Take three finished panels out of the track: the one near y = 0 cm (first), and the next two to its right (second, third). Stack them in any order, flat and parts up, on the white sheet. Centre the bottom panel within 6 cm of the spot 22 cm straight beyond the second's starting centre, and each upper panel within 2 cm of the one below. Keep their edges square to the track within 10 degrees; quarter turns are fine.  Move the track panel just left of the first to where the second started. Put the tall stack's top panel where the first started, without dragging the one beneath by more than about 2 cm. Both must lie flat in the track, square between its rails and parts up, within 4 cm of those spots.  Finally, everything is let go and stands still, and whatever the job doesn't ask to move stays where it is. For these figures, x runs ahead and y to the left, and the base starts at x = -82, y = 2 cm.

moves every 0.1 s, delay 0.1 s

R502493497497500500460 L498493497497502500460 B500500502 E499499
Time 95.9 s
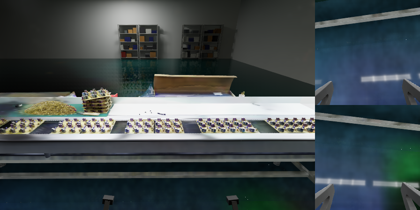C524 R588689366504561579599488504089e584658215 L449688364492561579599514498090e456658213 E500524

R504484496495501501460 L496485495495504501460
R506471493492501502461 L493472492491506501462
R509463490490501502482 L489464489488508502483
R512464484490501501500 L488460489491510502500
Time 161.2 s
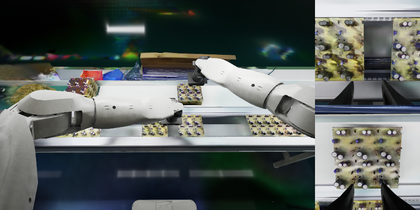C557 R555679403501596526600499500036e607593300 L518691348500598522600500500036e426593300 E500558

done
